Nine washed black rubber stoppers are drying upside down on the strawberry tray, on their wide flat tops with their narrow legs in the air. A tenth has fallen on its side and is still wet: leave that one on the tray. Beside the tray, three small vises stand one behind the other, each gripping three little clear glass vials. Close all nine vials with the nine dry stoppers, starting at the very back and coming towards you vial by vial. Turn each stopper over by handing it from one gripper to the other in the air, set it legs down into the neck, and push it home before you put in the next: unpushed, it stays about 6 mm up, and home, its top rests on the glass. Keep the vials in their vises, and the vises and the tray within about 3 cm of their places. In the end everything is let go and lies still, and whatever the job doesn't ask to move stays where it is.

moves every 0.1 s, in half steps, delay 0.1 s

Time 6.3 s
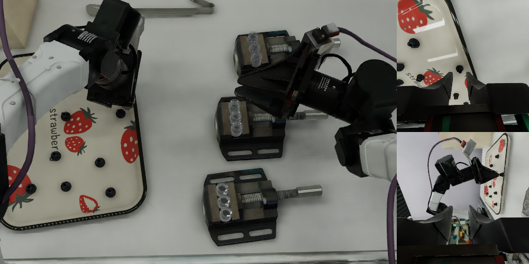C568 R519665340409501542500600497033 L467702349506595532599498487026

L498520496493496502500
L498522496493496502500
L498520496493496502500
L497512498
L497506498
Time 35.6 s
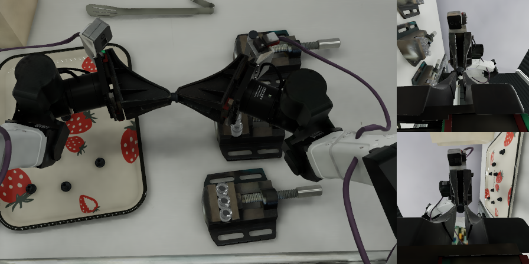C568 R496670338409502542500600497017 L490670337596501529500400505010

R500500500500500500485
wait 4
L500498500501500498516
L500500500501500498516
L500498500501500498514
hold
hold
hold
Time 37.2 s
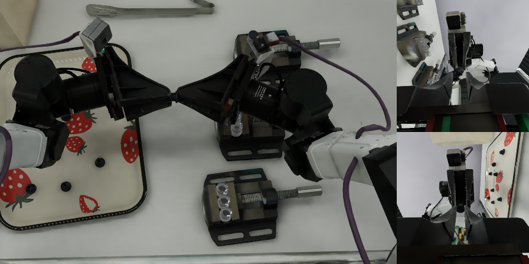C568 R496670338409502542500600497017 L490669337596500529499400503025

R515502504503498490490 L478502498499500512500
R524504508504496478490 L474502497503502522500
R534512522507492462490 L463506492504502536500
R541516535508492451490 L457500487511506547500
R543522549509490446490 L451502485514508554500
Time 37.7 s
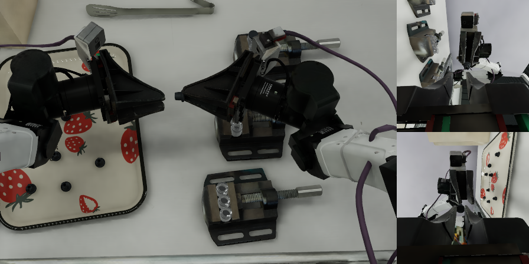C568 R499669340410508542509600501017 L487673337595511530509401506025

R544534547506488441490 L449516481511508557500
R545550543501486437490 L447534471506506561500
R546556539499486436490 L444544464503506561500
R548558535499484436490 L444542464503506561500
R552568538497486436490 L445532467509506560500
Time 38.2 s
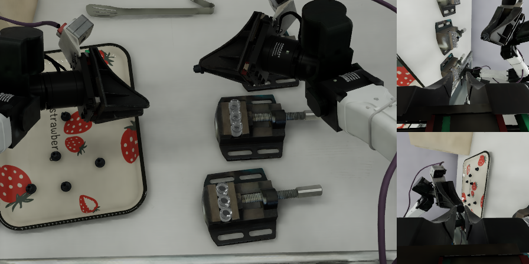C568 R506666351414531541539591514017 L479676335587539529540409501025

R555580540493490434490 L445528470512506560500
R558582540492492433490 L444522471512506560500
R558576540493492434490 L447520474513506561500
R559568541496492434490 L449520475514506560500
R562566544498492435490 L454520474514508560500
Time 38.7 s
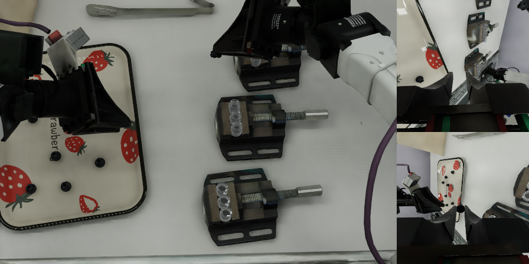C568 R512671362427556540567571522017 L470685331569566529569428499025

R565568541496492434490 L456520478513508558500
R565568541496492434490 L455522480513506558500
R563568539496494434490 L455522483512506560500
R561566535495494438490 L458520485512506555500
R556562529496494444490 L463518486511504551500
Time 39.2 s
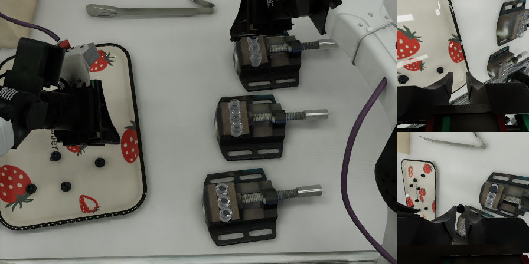C568 R521676373449575543586542529017 L464693327544585530589456493025

R546558519495494451490 L466516488511504544500
R532546505493496464490 L472508491508502532500
R524542501492496468490 L476508489505502529500
R520538503495496471490 L479508488503502528500
R519538508495496471490 L484508488503504528500
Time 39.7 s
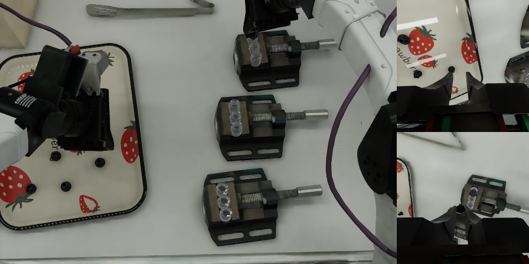C568 R527681378466583544592521532017 L461696326525590534597476491025

R518540506494496472490 L485512486502504527500
R516538505494498475490 L483512486499502524500
R516540502494498475490 L481516488497500526500
R514540498494498475490 L483518486497500526500
R510536497494498478490 L485514486496500522500
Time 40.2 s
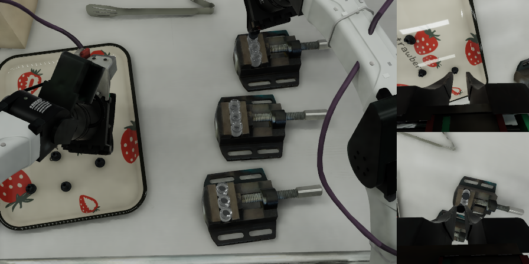C568 R529684380476586545593508535017 L461698326515592537599489489025

R508532496492500484490 L487506487496500515500
R508528496491500488490 L486502489495500509500
R508524496492502491490 L490498490497500508500
R507524495492502494490 L491498488495500506500
R507524495492502494490 L491498488495500506500
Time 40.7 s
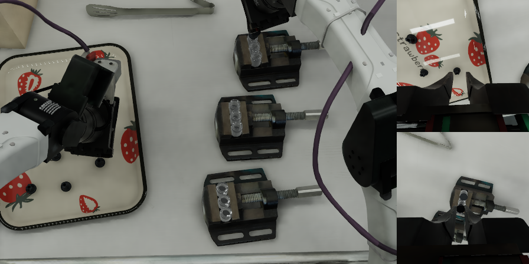C568 R529685381481587546593502536017 L460700326510592537599494488025

R505524494491500495490 L495498491
R502516494494500498490 L497496495
R501508496 L501496498
L503494502
R500496500 L505494507
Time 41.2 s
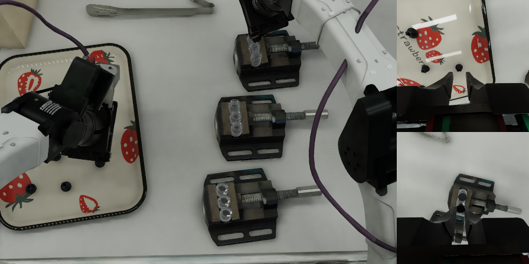C568 R530689380483589542593501535017 L459700324507594534599497488025

L504494508
R500496500 L504494508
L502494507
R500496500 L502498504
hold
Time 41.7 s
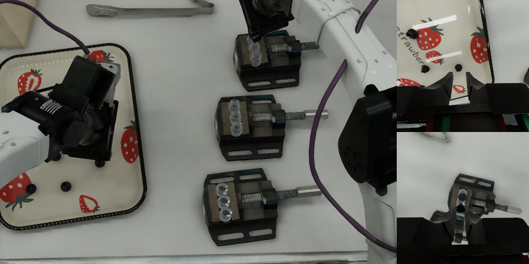C568 R530689380483589542593501535017 L459700324507593535599497488025

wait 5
R498502499499500502490 L500508500500500500500
R498506496497498500490 L498516499496500502500
R498508496 L497524498493500502500
R500512497 L495532493489500504500
R500514497496500499490 L495530493489500504500
R500518497 L497526495492500504500
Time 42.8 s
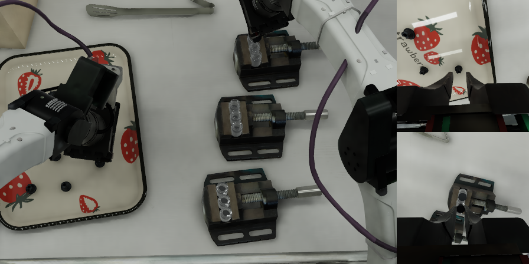C568 R530689380483589542593501536017 L459703324506595531599498488025

R498520499 L498518496
R498524499494500498490 L498512496
R498530499493500499490 L498506499
R498536499491500498490 L497506498
R498544499490500497490 L495506496
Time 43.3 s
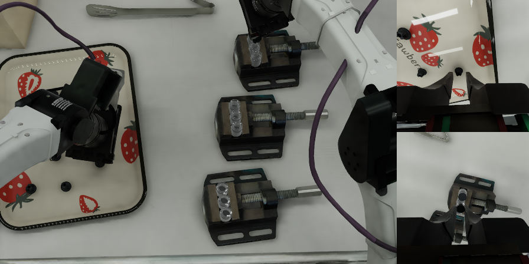C568 R530689380483589542593501536017 L459705324505595529599499488025

R500552500490500497490 L494508495
R503562490487500495490 L495508493
R506568482482500494490 L497508495
R510574475481500492490 L496508492
R509580472479500491490 L496508492
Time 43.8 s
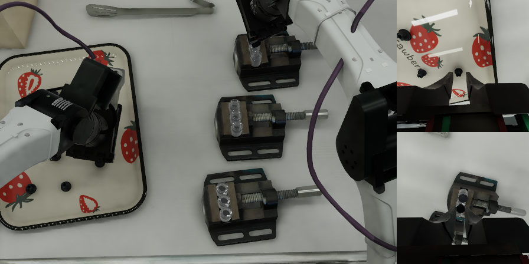C568 R530692379483590539593501536017 L459705324505595530599499488025

R513584467477502490490 L495508491
R513580464475502490490 L496506492
R515584461473502489490 L498504493
R515590458471502488490
R517594455470502487490
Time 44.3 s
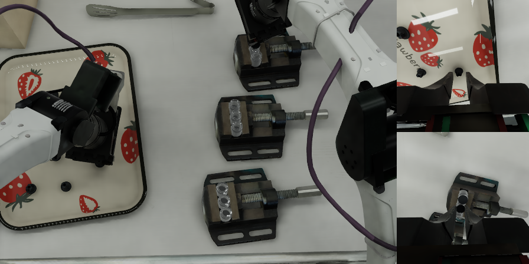C568 R530694379484591539593501536017 L459706323504596529599499488025

R519600454469502488490
R519604449467502487490
R519608449465502486490
R519606449465502486490
R519606449465502486490
R519606449465502486490
R519606449465502486490
R519606449465502486490
R519606449465502486490
R519606449465502486490
R519606449465502486490
R514580463475502490490 L500500500497500500476
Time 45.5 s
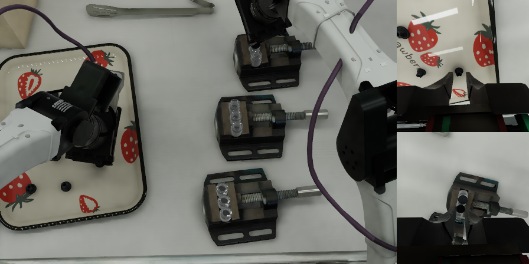C568 R530694379483590540593501536017 L459706323504596529599499488025

R510552475485502493490 L500500500497500500476
R504526488492502497490 L500500500497500500485
R499500502503502500490 L500498500499500502491
L500498503500500500491
L502496504500500500491
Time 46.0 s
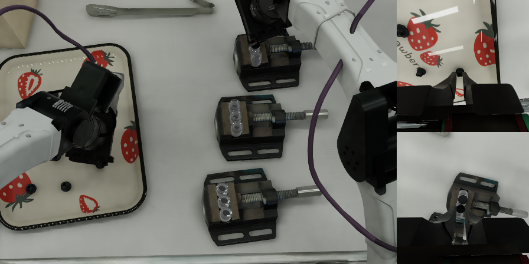C568 R530694379483590540593501536017 L458706322504596528599500488010

R498504499500502500516 L504486508505500497491
R498504499500502500516 L506474512509500495491
R500488500503502500515 L508456516516500492491
R500470500506502502500 L510440520521500489491
R497456500505504514509 L510432520519500479491
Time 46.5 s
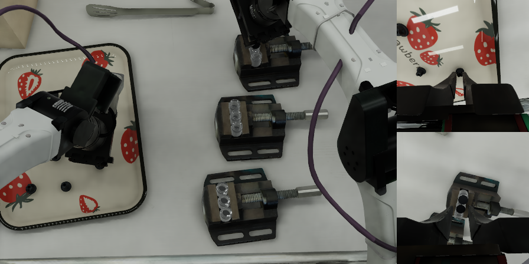C568 R530695379483590540593501536032 L458706322504596528599499488010

R494448498502504524509 L511436519515498468491
R487440485498508539506 L512438514508498458491
R480438474493510551500 L515438514503498451491
R478442460490512558500 L527432514500502444491
R468440457489512563500 L537426514501504440491
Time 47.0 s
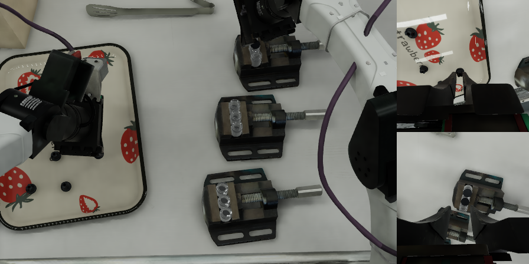C568 R529689376473588539593514533040 L458698325520593532598482492010

R456442453489510565500 L546420519502506438491
R449442452491508567500 L552416521504506437491
R447446454490508568500 L556414523505504435491
R447446454491508569500 L557414524503502434491
R449444458491510569500 L560416527505500432491
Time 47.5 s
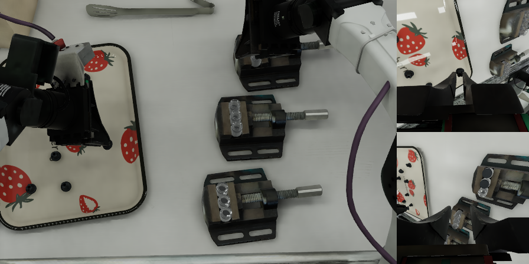C568 R524683364449578535586546524040 L463690326547584528588452494010

R449442458491510569500 L562416531505500432491
R447440461494508569500 L564418535503500431491
R447438461494508569500 L564424535503500431491
R447438461494508569500 L564430535500500432491
R446438462494508569500 L562434531500500432491
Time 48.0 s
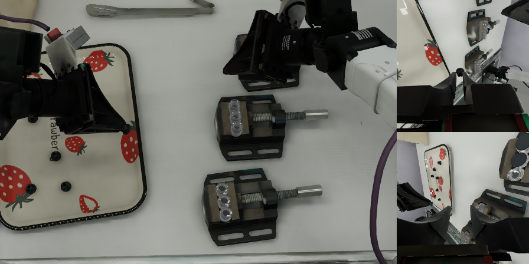C568 R518680353428560535567573513040 L471681331572563528567425498010

R444436464494506569500 L563442524497502432491
R444434464496506570500 L561446520497502432491
R438432462496504570500 L561446520497502432491
R437430461497504569500 L562442518502502433491
R452432477501502554500 L547444511505504448491
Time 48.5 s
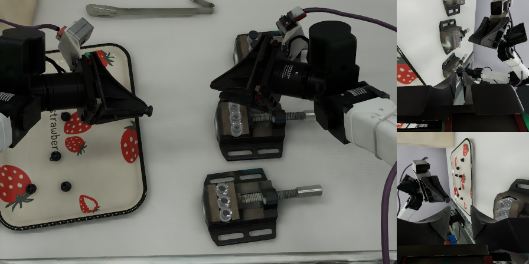C568 R511678344415536539539592500040 L480677336588537530537407505010

R455432485504502554500 L548444504508506448491
R459438494504504554500 L544442502509506449491
R468458493501502544500 L535452497509506456491
R471478498496502535500 L529460492507506462491
R478480506497504530500 L520454490510504467491
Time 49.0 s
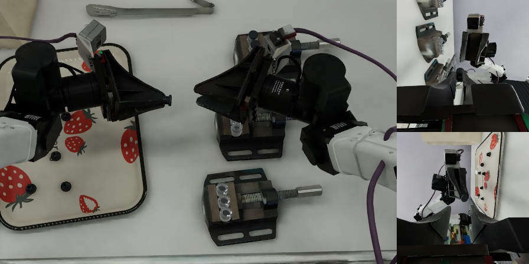C568 R503672339409511540512599498040 L488675339594514531512401509010

R478482506500504523500 L514456488513504474491
R476492502499502514500 L510468485511506483491
R479498501498502509500 L507474485509504489491
R480500502 L504480485508504493491
R482506504 L504486485507504495491
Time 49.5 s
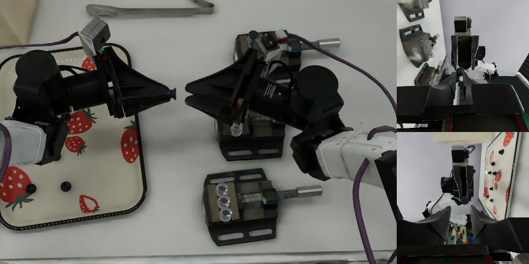C568 R499668338409502541501600498040 L489671340595503531501400506010

R483510505 L504490485505504497491
R485512506 L504492485505504497491
R487512507 L503494490
R489512507 L501494496
R491512508
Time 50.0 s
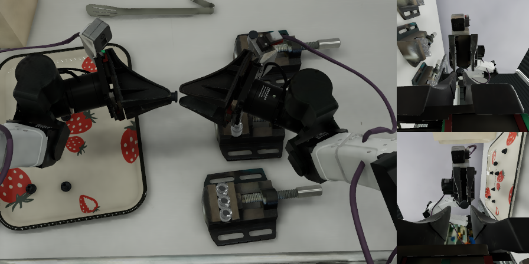C568 R497668337409501541501600499040 L490670338596500529499400504010

R494512508
R495512509
R494512508
R494512508
R494510508
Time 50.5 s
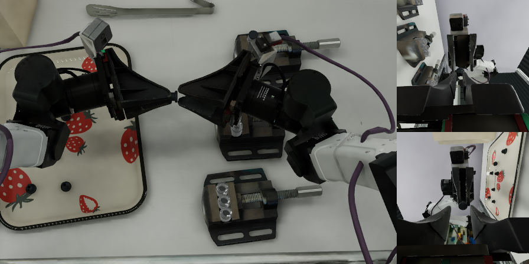C568 R497669337409501542501600498040 L490669338596500529499400504010

R495502506
R498494506
R499488504
R499488504
R498490503
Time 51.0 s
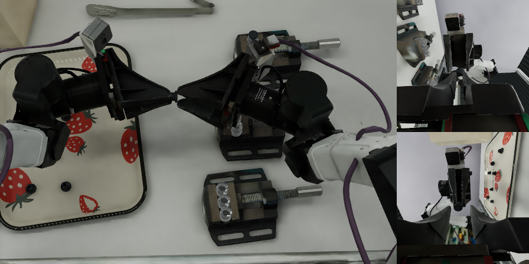C568 R496671338409502542501600496040 L490669338596500529499400504010

R498492503
R499494504
R499496502
hold
hold
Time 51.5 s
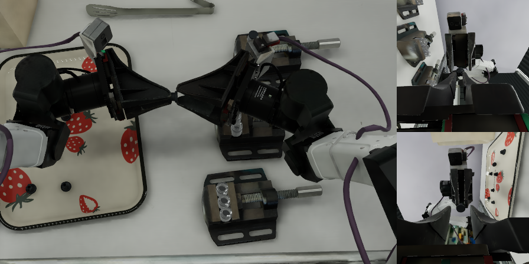C568 R496669338409501542500600497040 L490670338596500529499400504010

hold
R501500498500500500460
R500500500500500500460
R500502500500500500475
R501500498500500500484
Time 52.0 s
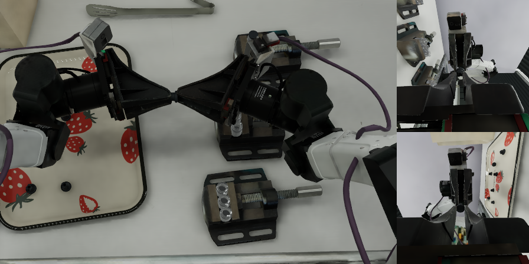C568 R496670338409502542500600497017 L490670338596500529499400504010

R501500498500500500484
R501500498500500500484
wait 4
L500500500502500501516
L500500500502500501516
L500500500502500501514
hold
L500496500
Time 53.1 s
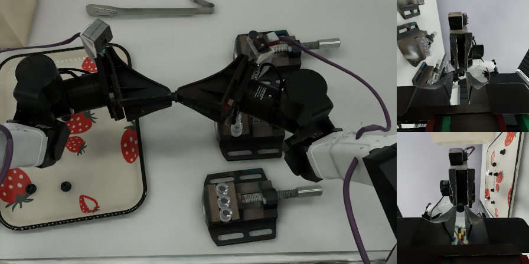C568 R496670338409501542500600497017 L490670338596501529499400505025

L500494500
L500494500
L500494500
L500494500
R504500498 L493494499
R508500499 L484496500
R516502502501498488490 L475498503501500511500
R523504506506496477490 L468504503503502522500
R533508516507492462490 L455510513504504536500
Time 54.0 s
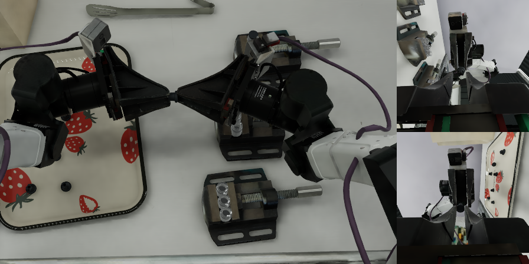C568 R496670338409503542502600497017 L489670338596503529502400504025

R542508528513490451490 L448518521507506546500
R543514539513488444490 L442540526501508554500
R547530537511486440490 L437564522493508558500
R548546530507484437490 L436578516489508560500
R551552525503484434490 L435584515488506561500
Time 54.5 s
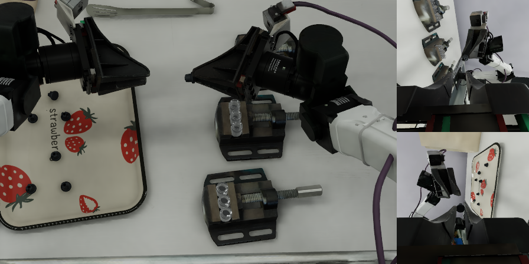C568 R503667347412521542526596507017 L480666346592524531527404492025

R551552522503484434490 L435592518486506563500
R553554526503484434490 L434600519485504565500
R556566529501486434490 L431596520486504563500
R561576530497488432490 L430590521489504563500
R563574529497488432490 L430584524490504561500
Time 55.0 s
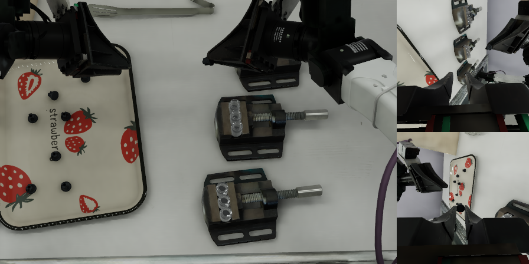C568 R510669356421546540556581518017 L470673353579554531559420489025

R563566529500488432490 L431582527492502562500
R563560529502488433490 L432584528492502562500
R566558529502488433490 L433584531493502561500
R566558529500488432490 L435584531493502561500
R566558529499488433490 L437584532493502561500
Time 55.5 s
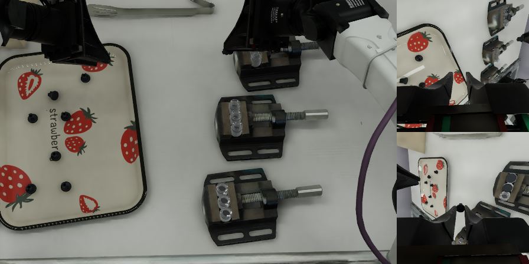C568 R518675365439568541579555525017 L459681361555576533583446486025

R563556527499490436490 L443584527493502558500
R556554516500490442490 L456578521494502553500
R547548509497490449490 L462572516494502546500
R532536497496490464490 L474556507493502532500
R527530498496492466490 L478550508495502529500
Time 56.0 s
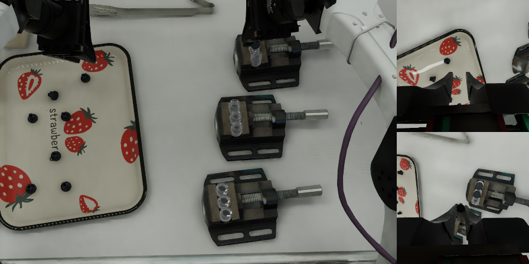C568 R526681373461582543591527530017 L451690367530589534595474485025

R525530497496492469490 L482548506495500526500
R520528500496492469490 L488550506495500526500
R517528501498492470490 L492550507496500525500
R518528499497492472490 L491548508496500522500
R518528496495494473490 L493546509497500523500
